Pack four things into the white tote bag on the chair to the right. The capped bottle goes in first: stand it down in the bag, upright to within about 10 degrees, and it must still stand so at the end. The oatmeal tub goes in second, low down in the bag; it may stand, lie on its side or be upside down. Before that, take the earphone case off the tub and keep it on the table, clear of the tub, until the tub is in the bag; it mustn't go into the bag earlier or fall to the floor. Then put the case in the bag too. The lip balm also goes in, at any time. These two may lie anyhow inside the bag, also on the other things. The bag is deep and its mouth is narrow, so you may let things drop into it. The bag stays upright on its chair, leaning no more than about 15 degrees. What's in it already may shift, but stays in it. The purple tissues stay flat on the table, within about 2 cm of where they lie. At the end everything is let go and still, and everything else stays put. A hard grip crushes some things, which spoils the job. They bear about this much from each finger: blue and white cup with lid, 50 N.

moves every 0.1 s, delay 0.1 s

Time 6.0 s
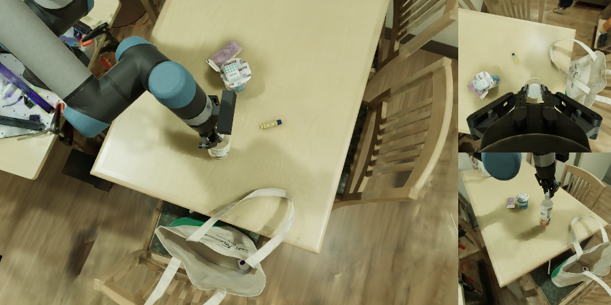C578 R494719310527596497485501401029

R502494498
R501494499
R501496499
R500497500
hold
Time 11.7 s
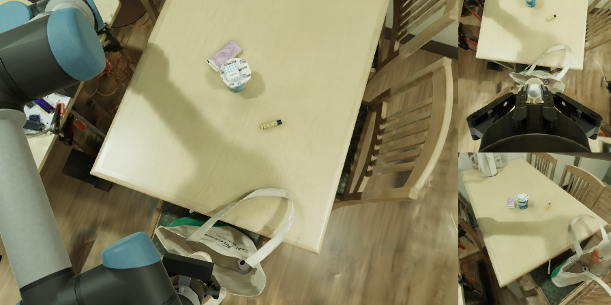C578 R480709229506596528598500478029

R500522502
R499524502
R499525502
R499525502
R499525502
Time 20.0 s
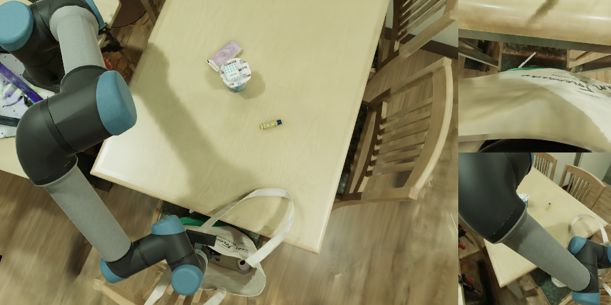C578 R478802241506596529597500478045

R501479494
R501476493
R501474492
R501472491
R500473491
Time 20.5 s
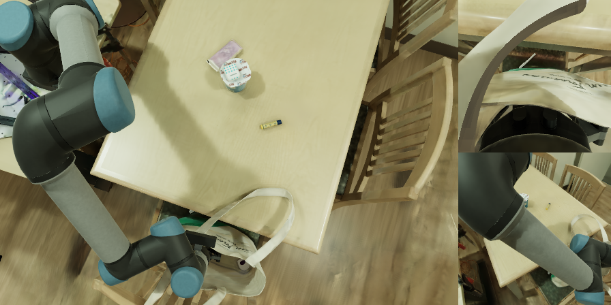C578 R478797240506595529597501478045

R500473491
R500472491
R500471491
R500473491
R500472491
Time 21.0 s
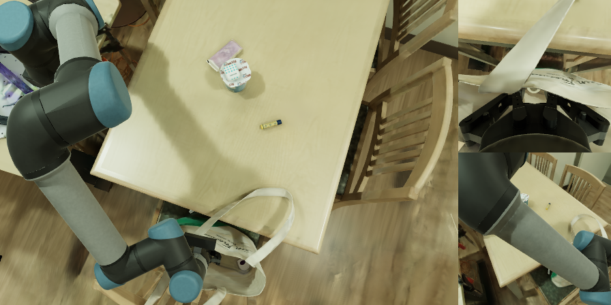C578 R478791239506595529597500478045

R500472491
R500471491
R500473491
R500472491
R500472491
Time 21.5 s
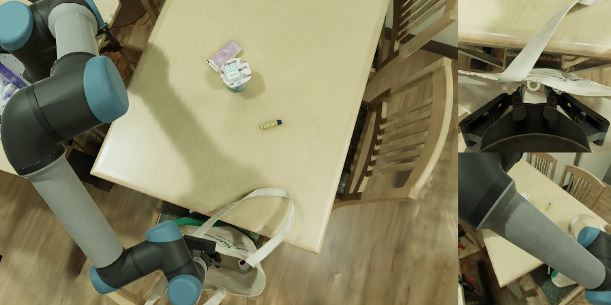C578 R478784237506595529597500478045

R500471491
R500473491
R500472491498500500520
R500472491498500500520
R500471491498500500520
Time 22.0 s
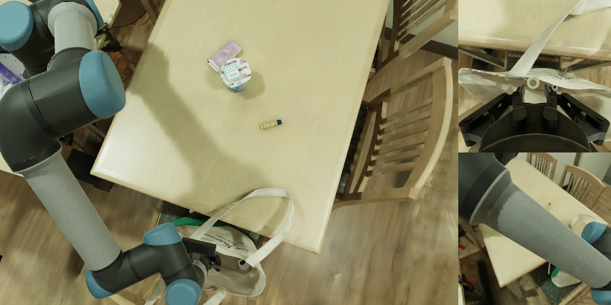C578 R478778235506595529597500478045

R500473491499500500520
R500472491499500500513
R499472491
R499471492
R499472492
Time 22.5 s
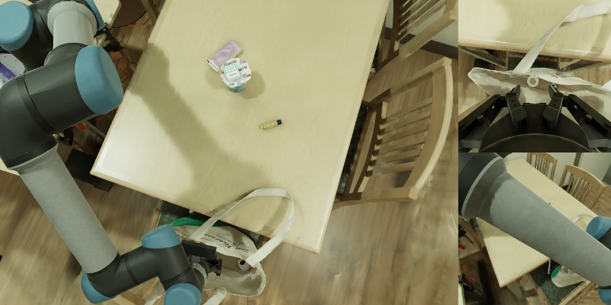C578 R479771234506596529598501478065

R499472492
R500472492
R500471492
R500472492
R499478493
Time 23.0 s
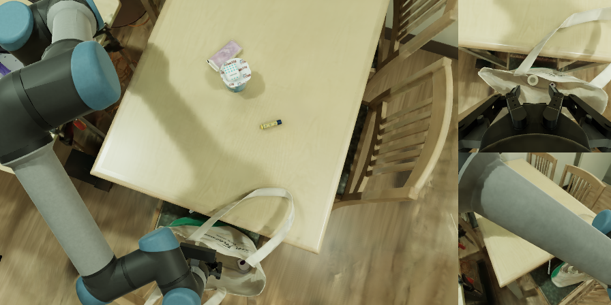C578 R479764232506596529598501478065

R499483494
R499488495
R499491496
R499493497
R499493497
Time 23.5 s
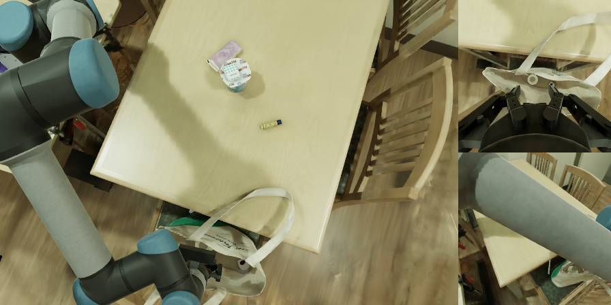C578 R479762232506596529598501478065

R499494497
R499496498
R499498499
hold
hold
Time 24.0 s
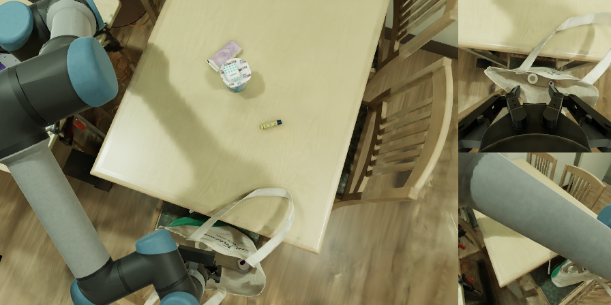C578 R478760231506596528597500478065

hold
R500502501
R500502501
R500502501
R500502501
R500502501
hold
R507500509500499500500
R525496533498496501500
R550491571496491502500
R574483617493485502500
R565484605494486502500
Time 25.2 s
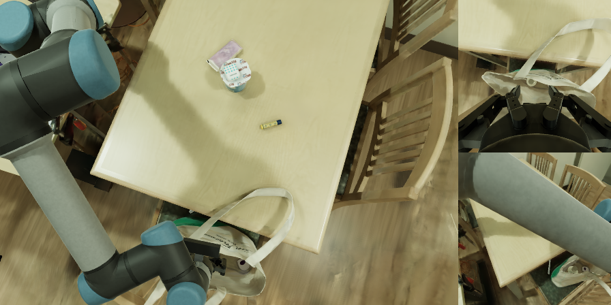C578 R486759241504596526598501482065

R573479642491482502500
R553483610493486501500
R556480648491482501500
R540484616493486500500
R538481657491481500500
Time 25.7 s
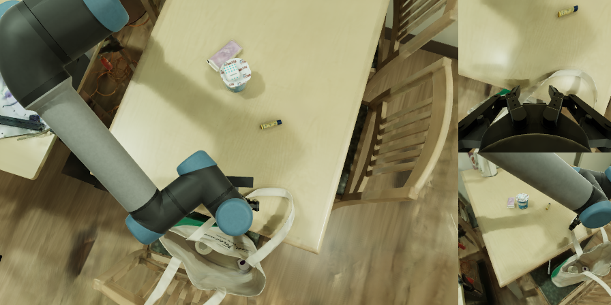C578 R505755279498598519600502499065

R526485623493485500500
R518483659491481499500
R510486622493486499500
R499485651491482497500
R496488615493487498500
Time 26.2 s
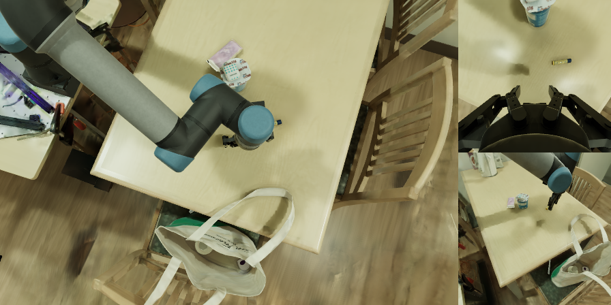C578 R511751320496599511599502516065

R484487634492484497500
R485490600494488497500
R476490610494486497500
R471491605494487496500
R472492590495488497500
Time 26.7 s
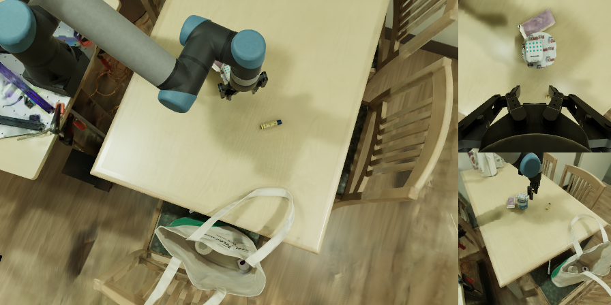C578 R507748355498600503595501530065

R478494565496492497500
R486496540497495498500
R492497521499497499500
R497497510
R499498505
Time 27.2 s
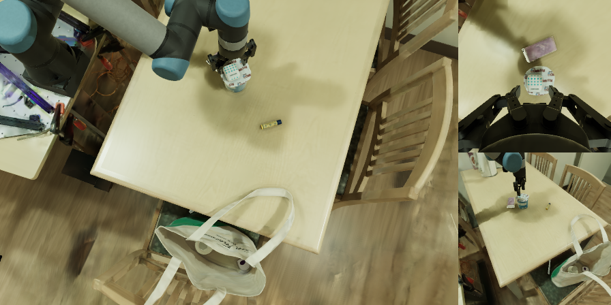C578 R502747371499600500593501537065

R500498502
R500498502
hold
hold
hold
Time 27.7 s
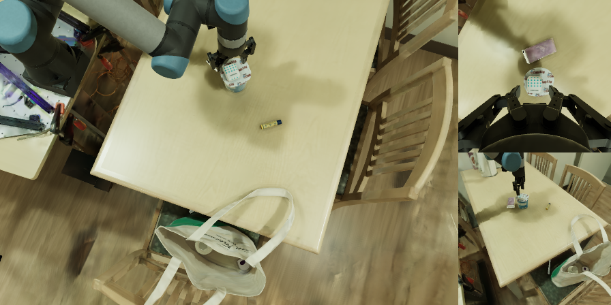C578 R502746372500600500593500538065

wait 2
R501505499
R501510499
R501515499
R500519499500501500500
R500522499
R500523499
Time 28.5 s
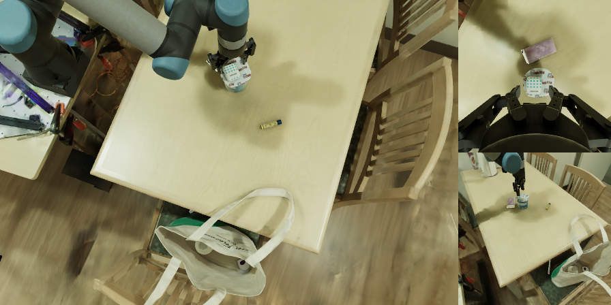C578 R502749372500600500593500537065

R500522498
R500521498
R499517498
R499514499
R499511499
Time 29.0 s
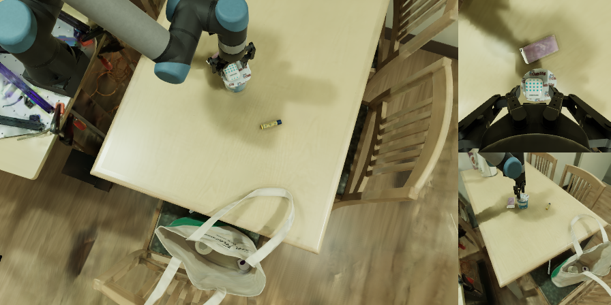C578 R502754371500600500593500537065

R499508499
R499507499500501500460
R499505499500501500460
R499504499500501500460
R500504499
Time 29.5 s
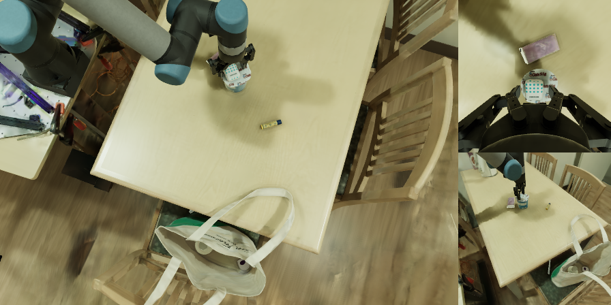C578 R502756371500600500593500537062

R500503499500500500460
R500502499500500500460
R499500500500500500460
R499500500500500501460
R499500500500500501460
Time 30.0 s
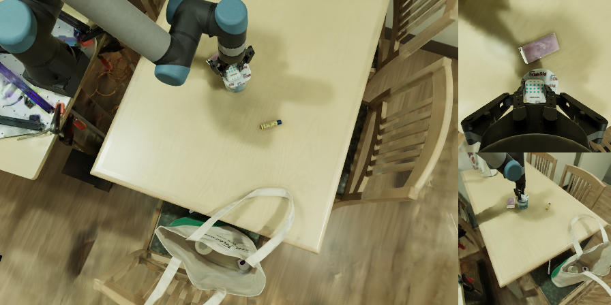C578 R502756371500600500593500536041

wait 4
R499495500
R499489500
R503485501500497500490
R506481502500494500490
R513482504499490500490
R517484506499487499490
